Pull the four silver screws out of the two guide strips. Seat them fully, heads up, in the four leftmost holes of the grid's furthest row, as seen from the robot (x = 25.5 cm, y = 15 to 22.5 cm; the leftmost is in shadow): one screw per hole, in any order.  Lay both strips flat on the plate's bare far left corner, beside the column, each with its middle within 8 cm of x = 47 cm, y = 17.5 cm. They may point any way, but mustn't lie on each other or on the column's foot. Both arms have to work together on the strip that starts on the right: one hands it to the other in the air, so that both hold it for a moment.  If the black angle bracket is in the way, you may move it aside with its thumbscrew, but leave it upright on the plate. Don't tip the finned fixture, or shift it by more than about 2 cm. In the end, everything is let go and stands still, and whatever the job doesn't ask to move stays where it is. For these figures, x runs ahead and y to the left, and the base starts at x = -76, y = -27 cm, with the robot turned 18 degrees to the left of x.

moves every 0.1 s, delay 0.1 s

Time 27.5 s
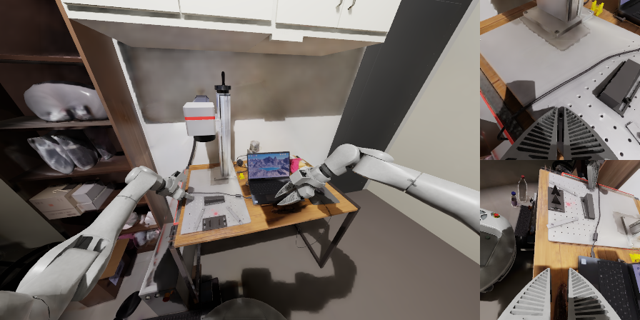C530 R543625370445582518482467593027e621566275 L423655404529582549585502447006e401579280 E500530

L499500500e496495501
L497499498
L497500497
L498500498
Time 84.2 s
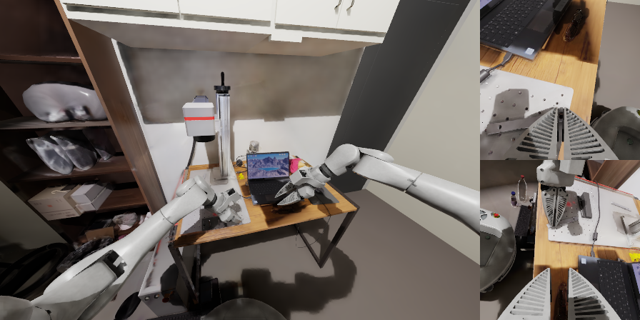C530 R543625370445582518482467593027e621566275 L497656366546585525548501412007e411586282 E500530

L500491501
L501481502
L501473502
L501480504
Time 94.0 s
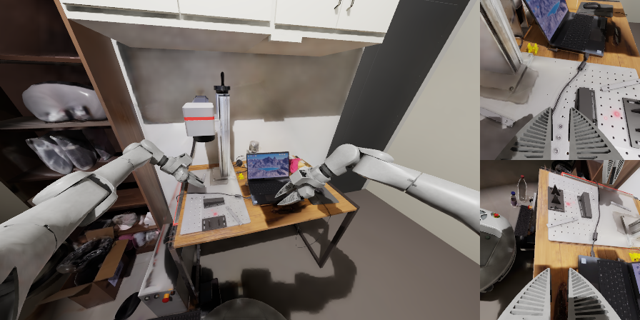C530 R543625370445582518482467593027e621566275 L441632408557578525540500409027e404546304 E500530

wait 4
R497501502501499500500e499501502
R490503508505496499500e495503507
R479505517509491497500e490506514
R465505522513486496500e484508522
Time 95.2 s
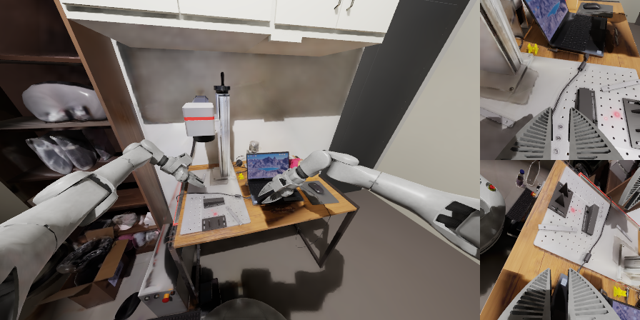C530 R521632379447581523449447568027e611569287 L441632408558578525540500408027e404546304 E500530

R424505497523463489500e464493539
R430510487522460487500e463488539
R442515481520458484500e462483537
R460519479518459481500e462479535
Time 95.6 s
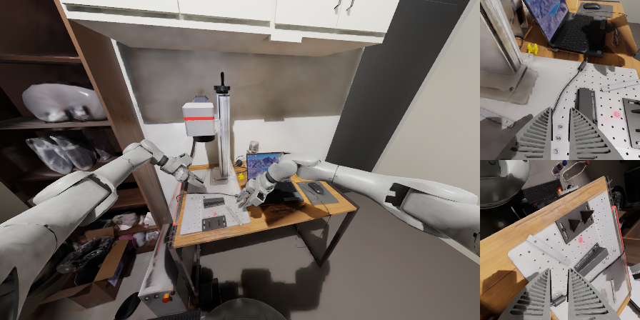C530 R494640375450584520416447513027e597567301 L441632408558578525540500408027e404546304 E500530

R478521481517461479500e465476530
R496522487515465479500e469476525
R509518495512470479500e472477520
R517513501509476481500e476479516
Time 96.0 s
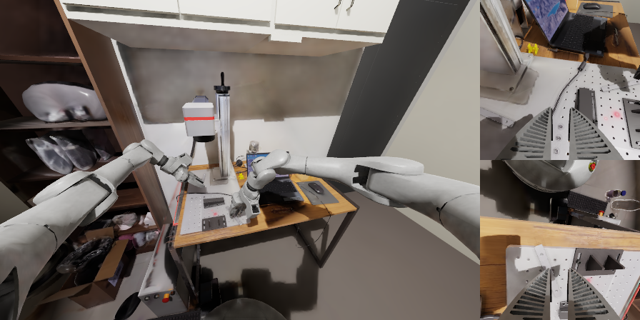C530 R489651368468593517413478457027e585559312 L441632408558578525540500408027e404546304 E500530

R517508504507482485500e483483511
R512503504505490491500e490490506
R504500503502496496500e496496503
hold
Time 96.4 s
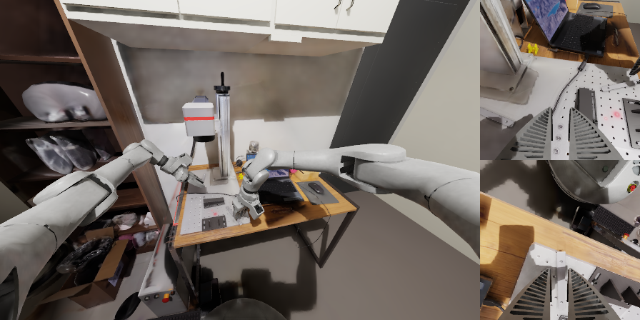C530 R495654369481596520421497438027e578553316 L441632408558578525540500408027e404546304 E500530

R502500501
R502500501
R502501501
R502501500
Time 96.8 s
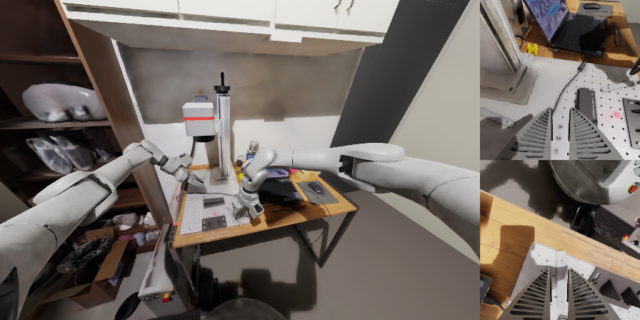C530 R495654369481596520422498438027e578553316 L441632408558578525540500408027e404546304 E500530

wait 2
R500501500
R499502500
R499502500
R499503501
R498504500
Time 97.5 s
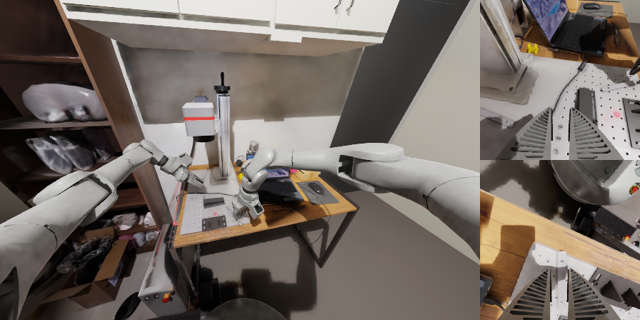C530 R495654369482596520422498438027e577553316 L441632408558578525540500408027e404546304 E500530

R497504499
R497504498
R497504499
R497504499
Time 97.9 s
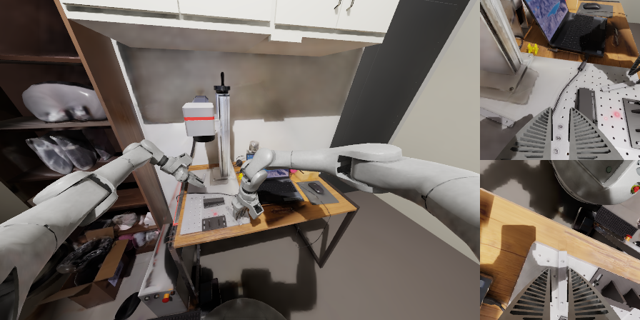C530 R495655369482596521422499437027e577553316 L441632408558578525540500408027e404546304 E500530

R497504499
R497504498
R497505498
R497504499
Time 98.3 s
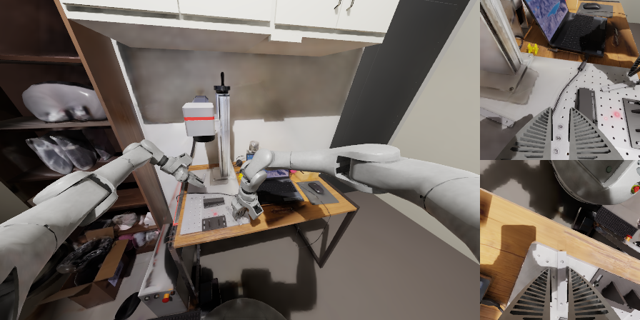C530 R495656369482596520422499437027e576554316 L441632408558578525540500408027e404546304 E500530

R497503499
R498503499
R498504499
R498504499
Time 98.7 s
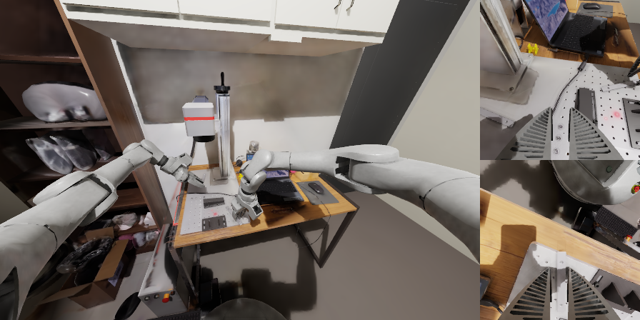C530 R494656369482596520422499437027e576554316 L441632408558578525540500408027e404546304 E500530

R498503499
R498503499
R499503499
R499503500
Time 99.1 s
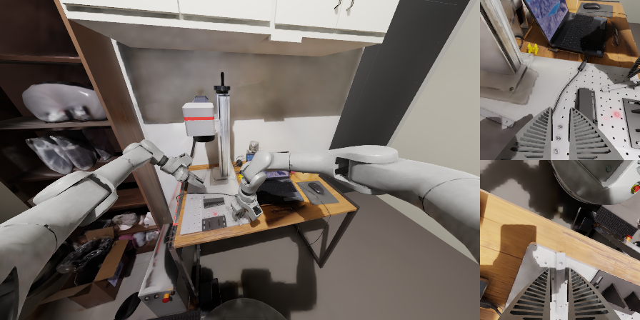C530 R494657369482596520422499437027e576554316 L441632408558578525540500408027e404546304 E500530

R499503500
R499503499
R499503499
R499503499
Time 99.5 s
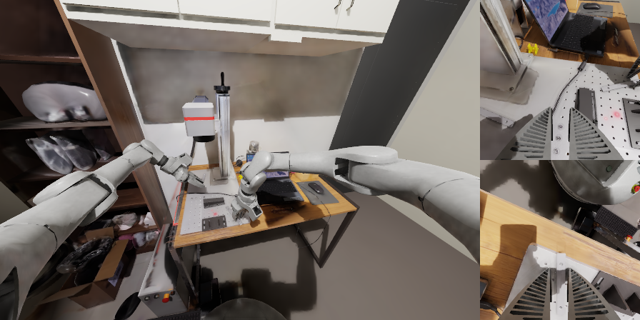C530 R494658369482596520422499437027e576555316 L441632408558578525540500408027e404546304 E500530

R498503499
R498503499
R500500500
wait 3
R499501500500500500495
R499502500500500500495
R500502500500500500484
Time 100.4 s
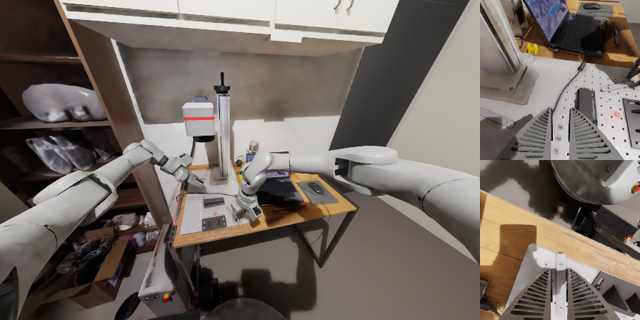C530 R494658369482596520422498437024e576555316 L441632408558578525540500408027e404546304 E500530

R500501500500500500486
R499501499500500500495
hold
hold
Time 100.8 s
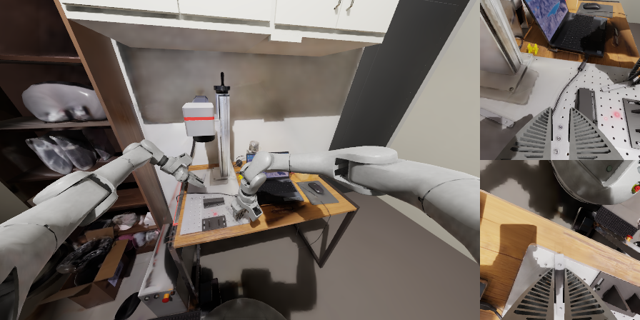C530 R494658369482596520422499437013e576555316 L441632408558578525540500408027e404546304 E500530

R500496500500500500504
R501491500
R500477500
R500466501
R499460504
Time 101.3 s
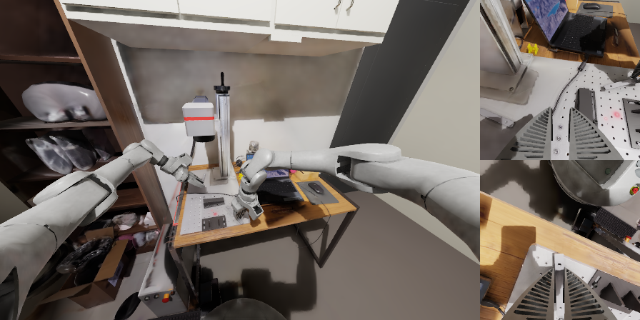C530 R495653368482596520422499437013e577553316 L441632408558578525540500408027e404546304 E500530

R500461504
R499474504
R498488503
R498495501
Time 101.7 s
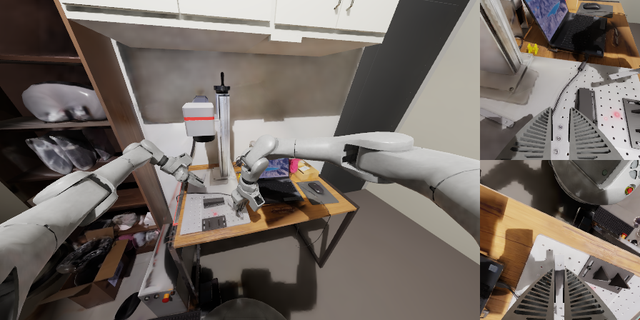C530 R495643369482596520422499437013e578547318 L441632408558578525540500408027e404546304 E500530

R498496500
R498496500
R498496501
R499497501
hold
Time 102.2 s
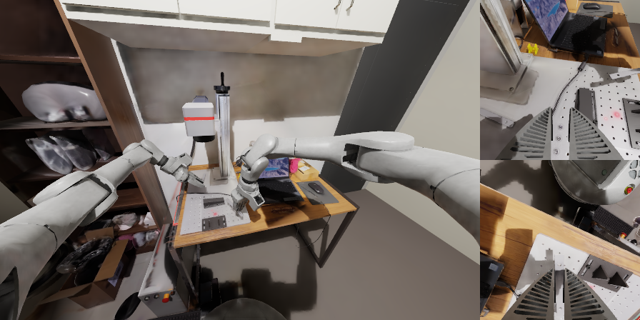C530 R495642369482596520422499437013e578547318 L441632408558578525540500408027e404546304 E500530

hold
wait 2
R499499499500492500500
R499498498500485500500
R500498499500482500500
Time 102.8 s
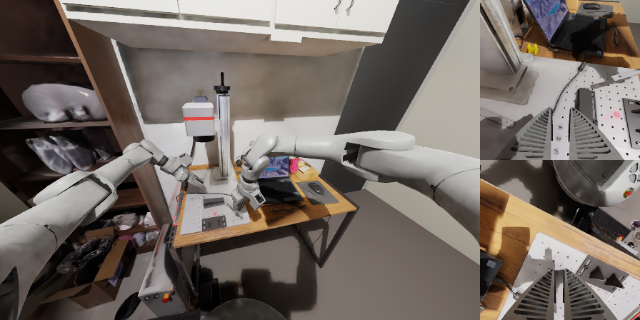C530 R494641369480596519427498432013e578546318 L441632408558578525540500408027e404546304 E500530

R500498498500481500500
R500498498501482500500
R500498497501482500500e502481503
R500498497500482500500e502476504
